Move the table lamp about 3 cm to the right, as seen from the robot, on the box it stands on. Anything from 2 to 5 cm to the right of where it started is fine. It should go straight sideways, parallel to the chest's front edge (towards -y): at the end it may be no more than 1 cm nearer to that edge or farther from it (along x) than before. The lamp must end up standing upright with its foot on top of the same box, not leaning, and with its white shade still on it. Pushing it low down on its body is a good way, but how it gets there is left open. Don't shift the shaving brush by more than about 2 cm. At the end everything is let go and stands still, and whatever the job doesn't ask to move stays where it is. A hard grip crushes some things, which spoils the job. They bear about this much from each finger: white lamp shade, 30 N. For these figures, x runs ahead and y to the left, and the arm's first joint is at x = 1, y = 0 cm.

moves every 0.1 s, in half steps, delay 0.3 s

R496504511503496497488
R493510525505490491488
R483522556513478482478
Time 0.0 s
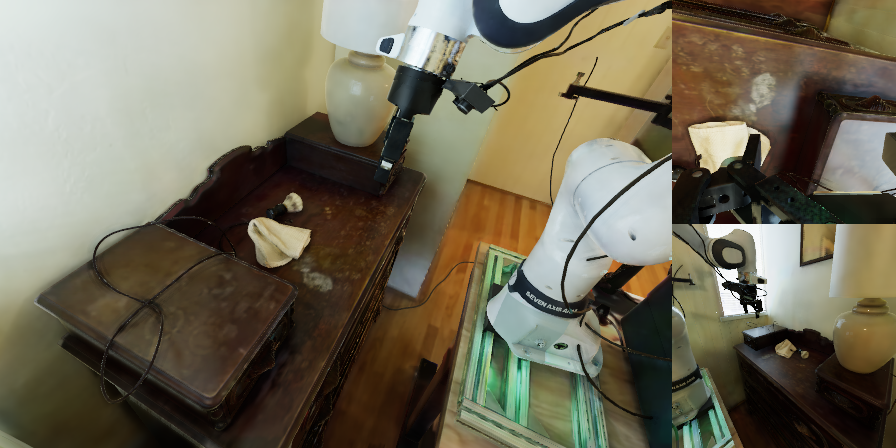C540 R525578372479596483479478405089e649492343

R473530584519468473487
R461540620525458462476
R453550647527450452486
R448558666530444443475
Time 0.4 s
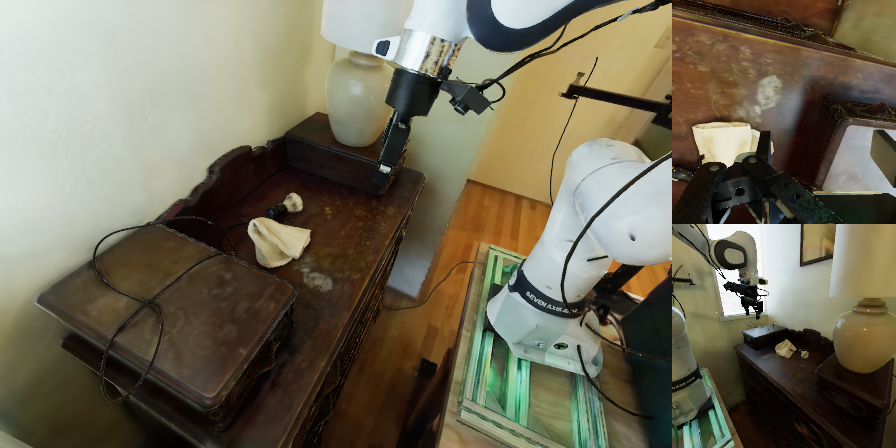C540 R525579374482597484482481404075e647491344

R442564677532440439484
R439566682534438438475
R439564682534438438482
R444560682534438438478
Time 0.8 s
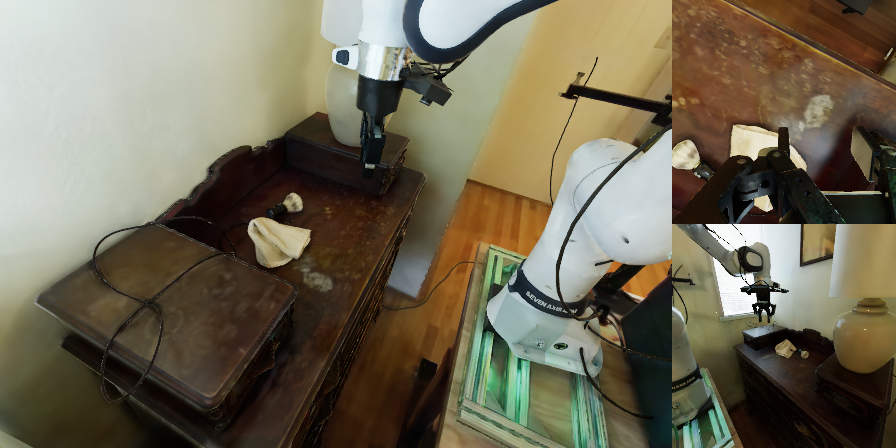C540 R520586393504600500506500400047e624484351

R446556681535438441487
R453554681535440441475
R457552682535440441486
R465548677535442443488
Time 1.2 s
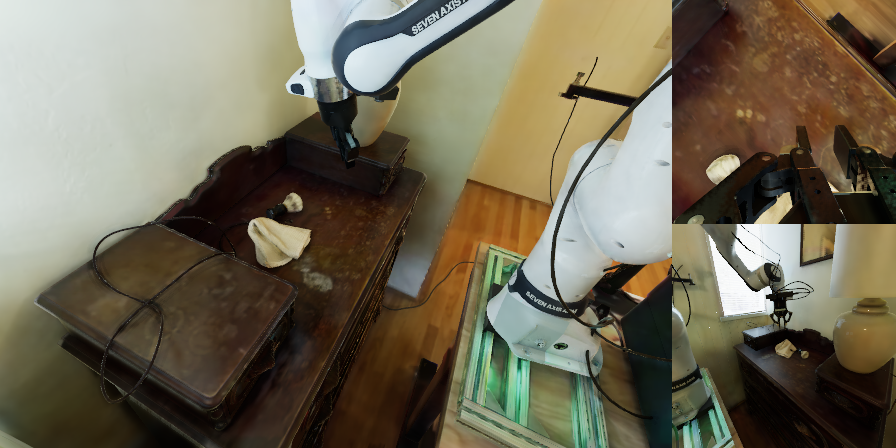C540 R514597419528593525539512409020e596484361

R470544675536444445500
R481538662532450450500
R486532649530452456500
R491526625524460464500
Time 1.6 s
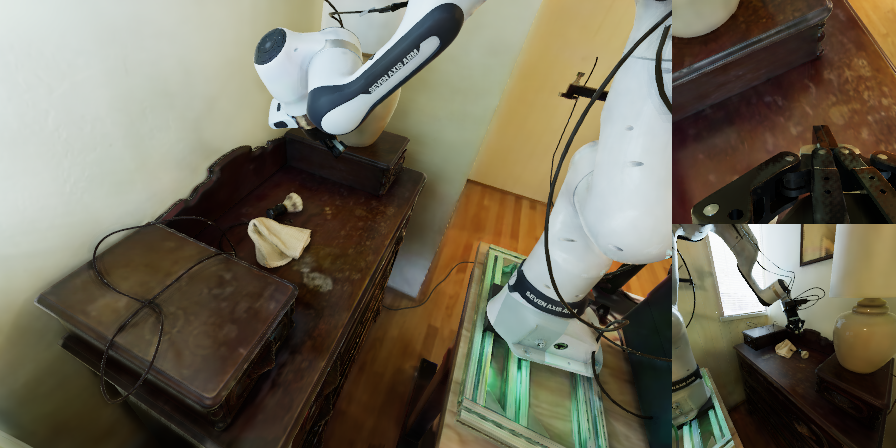C540 R509606444540576552569513428001e577492369

R494520605520466471500
R497510576514474480500
R496504556509480486500
R493498536505488493500
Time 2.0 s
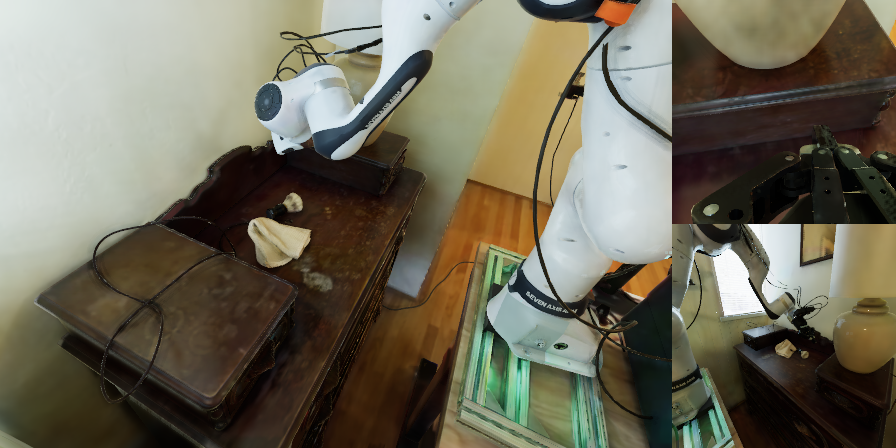C540 R509612464541557571585504448001e566499374

R491494522503492497500
R490492515
R489494513
R491494514
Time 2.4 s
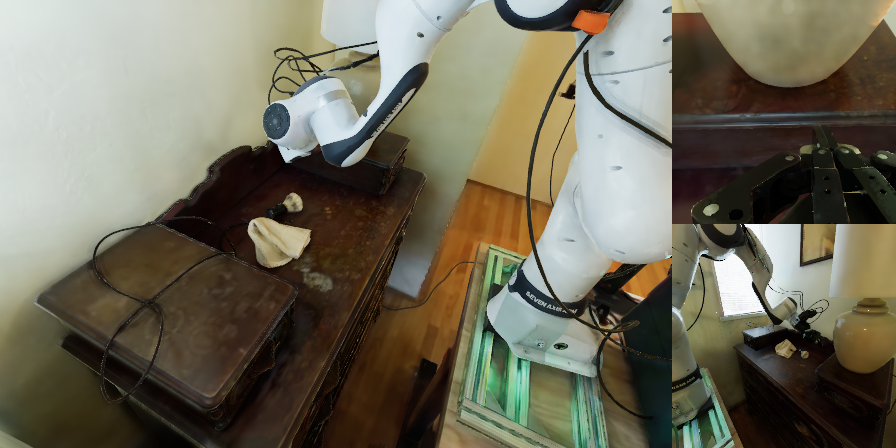C540 R510613471539551577589500455001e564502376

R491494512
R491496512
R495498509
R496500505
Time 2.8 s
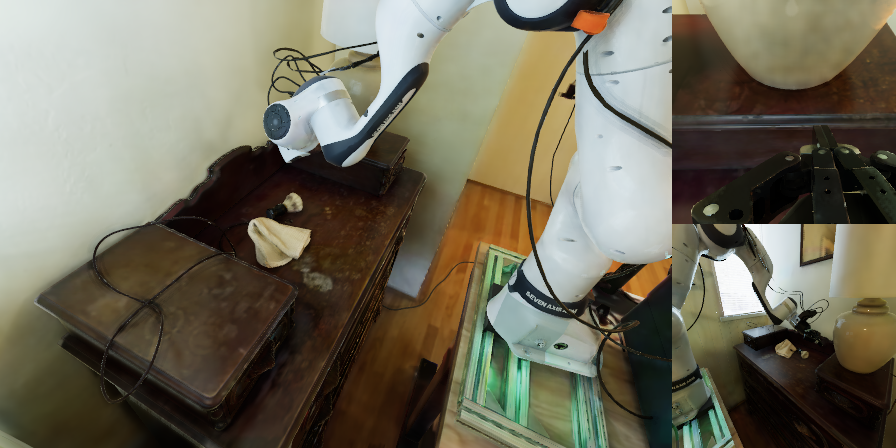C540 R510613471538550578590500456001e563502376

hold
hold
hold
hold
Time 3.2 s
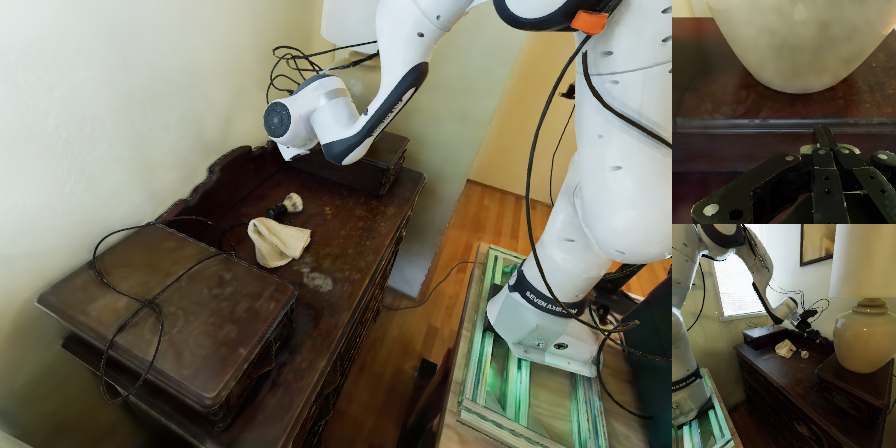C540 R509612472537550578590500457001e563502376

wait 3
R506504513
R511510528
R518514548
R523518562
R524516567
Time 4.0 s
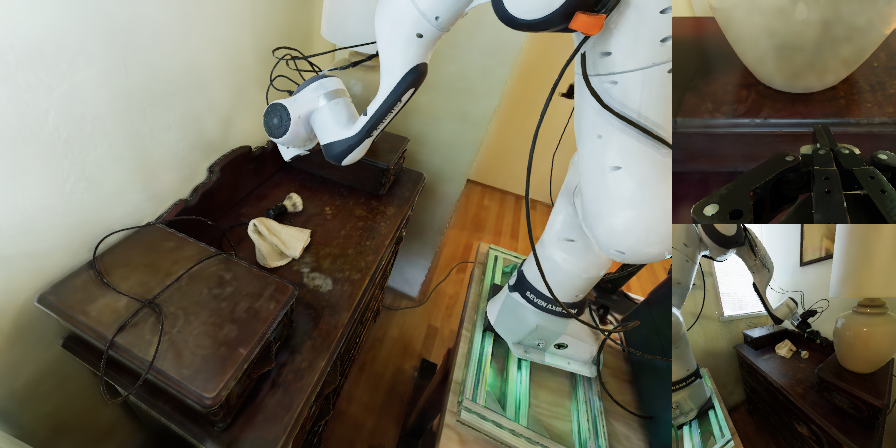C540 R509613473537550578590500457001e563502377

R523514564
R520510555
R516506547
R512500543
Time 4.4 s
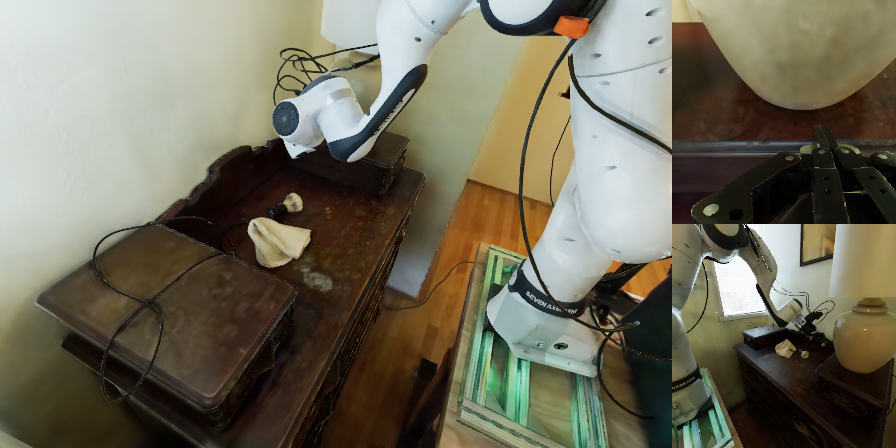C540 R513615481537550578590500457001e563504380

R509498540
R509496540
R512492547
R520490555
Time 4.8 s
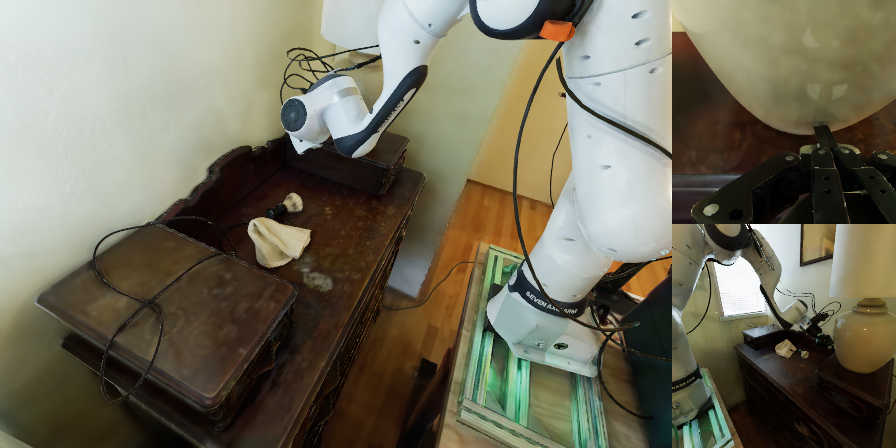C540 R516616489537550578590500457001e563505383

R528486562
R531484565
R533482566
R531482559
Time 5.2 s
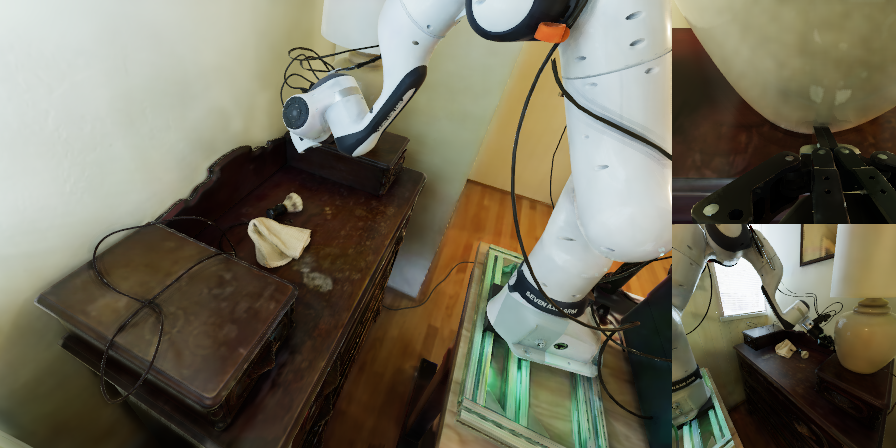C540 R515617491536552578591500458001e562506384

R528482551
R517484522
R510486497
R507486494
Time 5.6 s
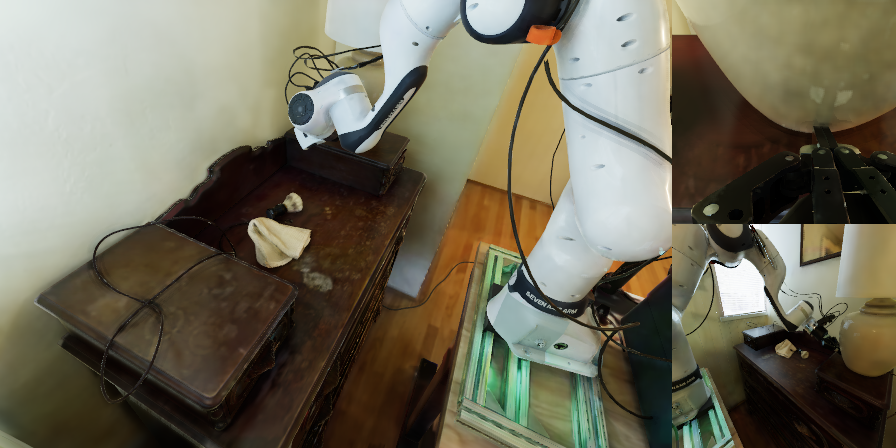C540 R518617496536552578591500458001e563507386

R508486495
R509486493
R509486493
R509486493
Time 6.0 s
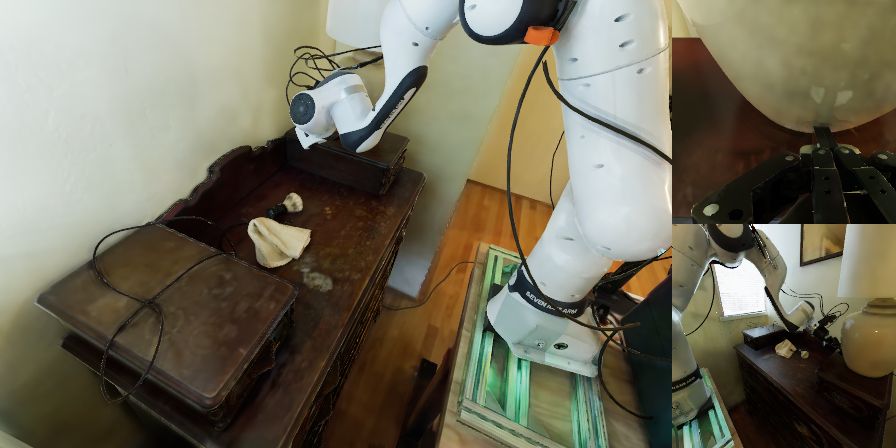C540 R518617497536552578591500458001e563507387

R509486493
R509488493
R508490495
R508492497
R508494497
R507494498
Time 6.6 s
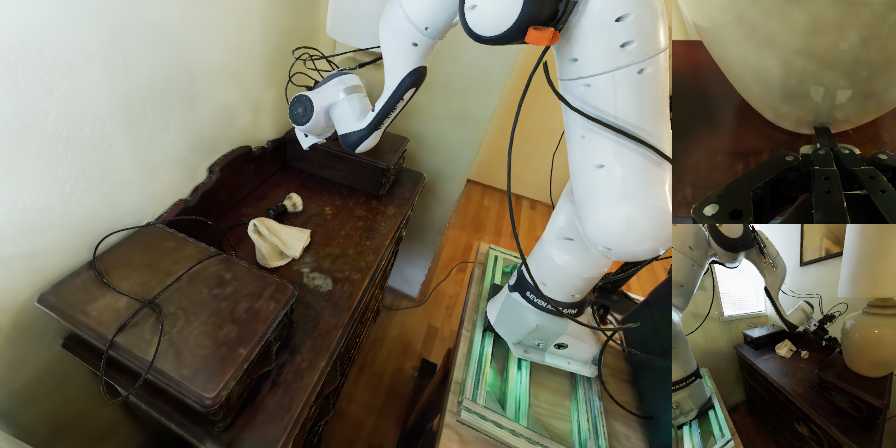C540 R518617497537550578591499458001e562507386

R506496500
R504498500
hold
hold
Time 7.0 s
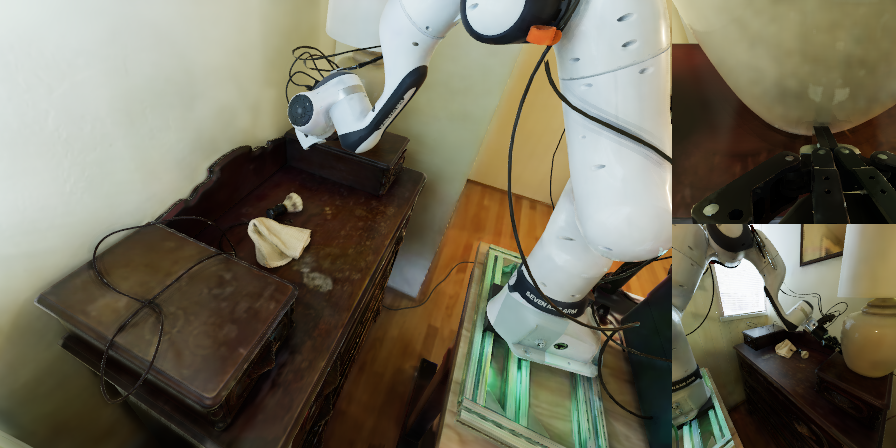C540 R518616496537550578590500457001e563507386

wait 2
R493500489
R487498474
R475490452
R464482431
R460480419497500501540
R462480415496500500540
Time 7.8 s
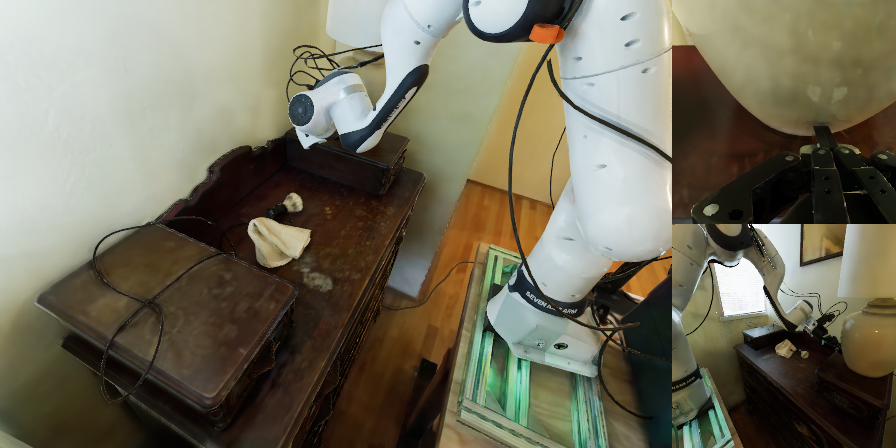C540 R519615496538549578590500457001e563506385

R472486427495502502540
R481494444493502502540
R491502460493504502540
R495510473493504502540
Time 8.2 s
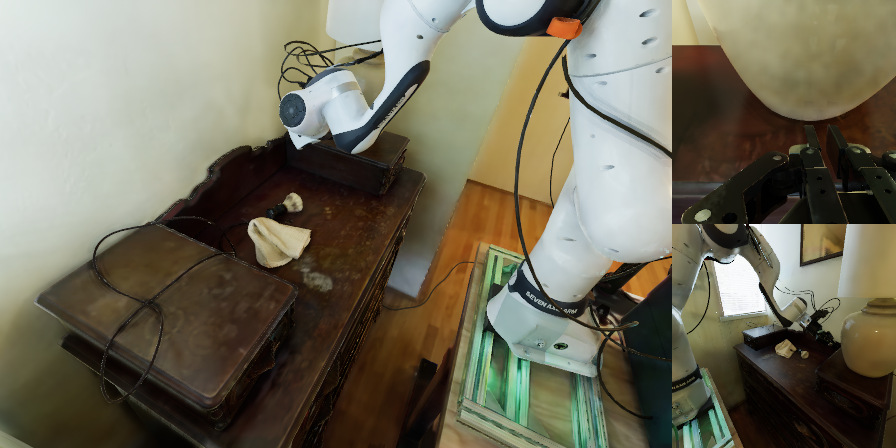C540 R514610488536548580591501458018e564504381

R496514477494504500540
R495516479494504500539
R493516478494504500529
R493516478494502500520
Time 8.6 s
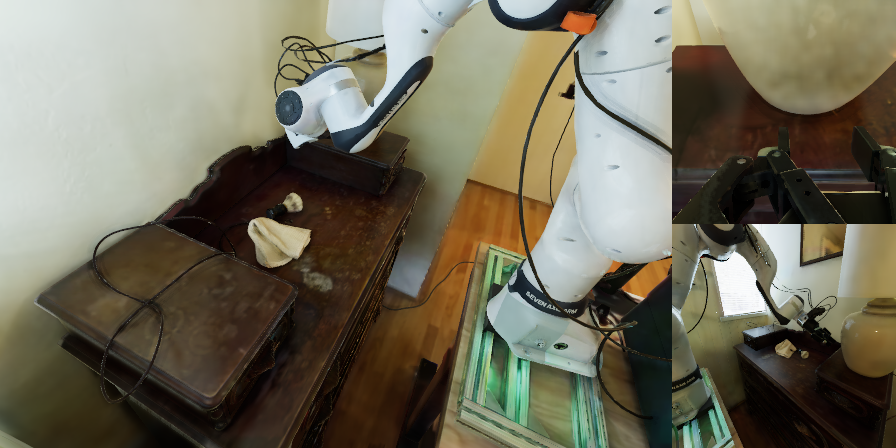C540 R513608484536548580591501458055e565502379

R492514482494502500511
R493510489
R497506497
R499502504
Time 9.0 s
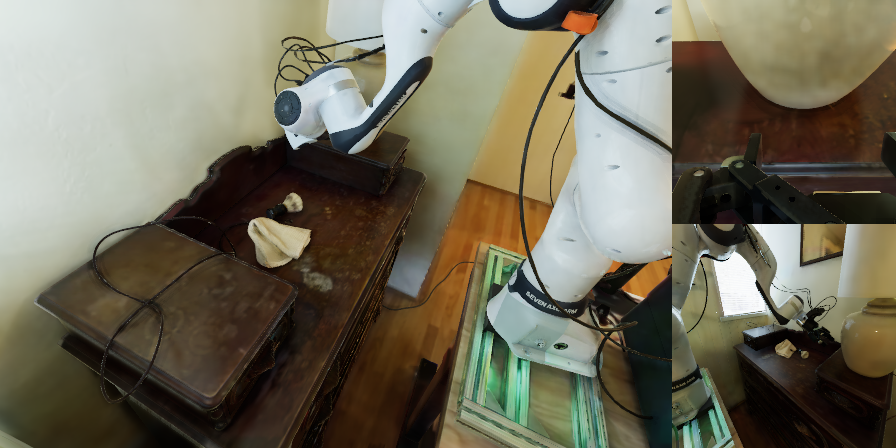C540 R512609482537549579590501457088e565502379

R498500506
R498500506
R498500506
R498500506
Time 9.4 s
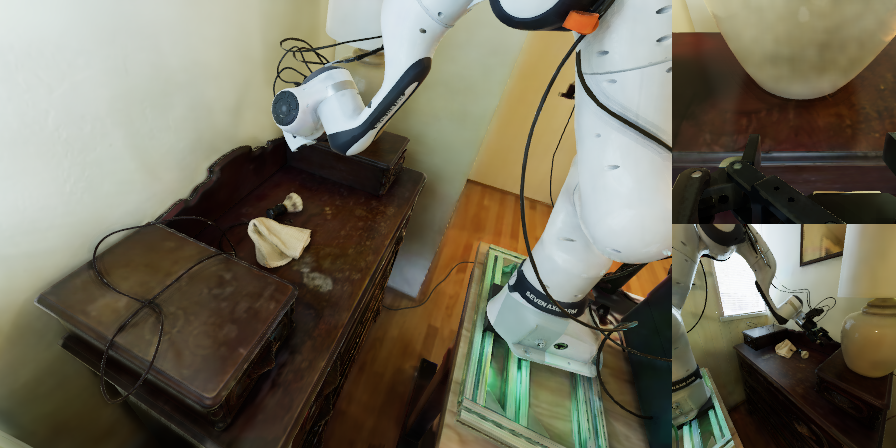C540 R512610481537550578590500457089e565502378

R498500506
R496500505
R497502503
R497504501
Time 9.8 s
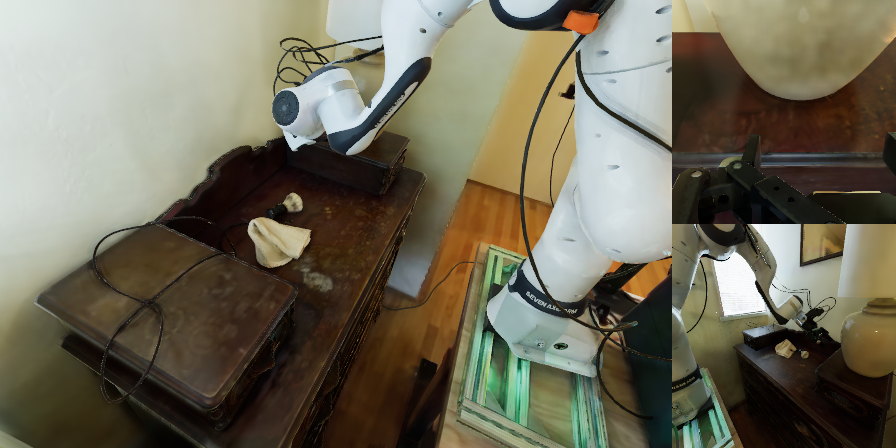C540 R512610481538550578590500457089e565502379

R497504501
hold
hold
hold
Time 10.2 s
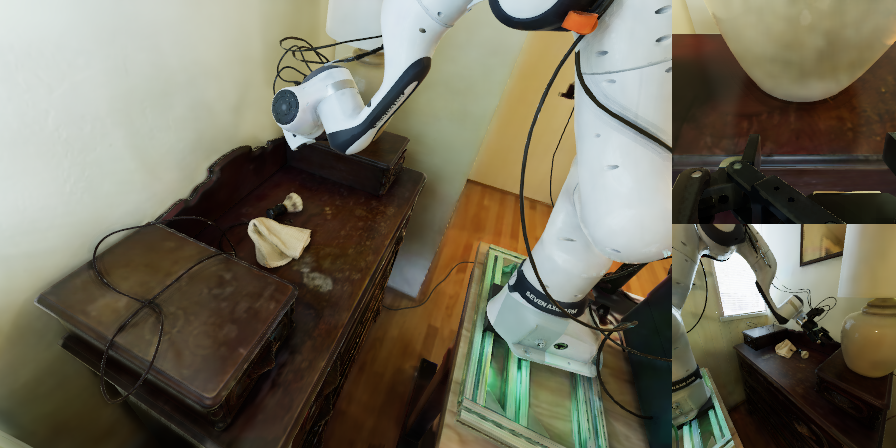C540 R512610482538550578590500457089e565502379

hold
hold
hold
hold
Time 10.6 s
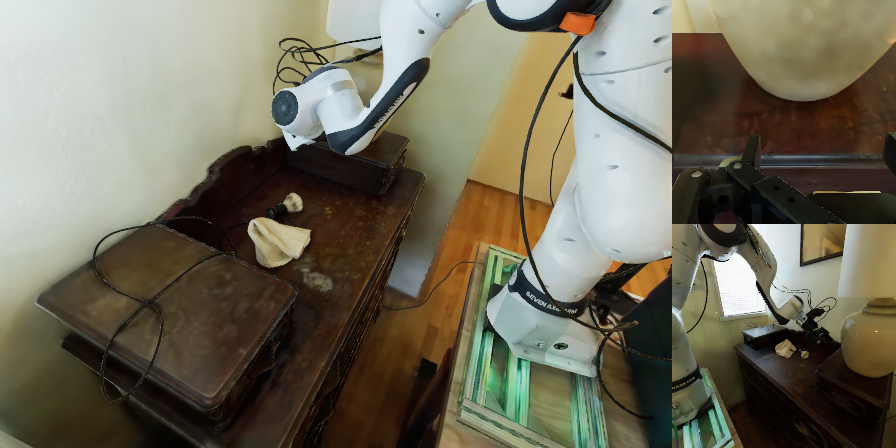C540 R512610482538550578590500457089e564502379

done
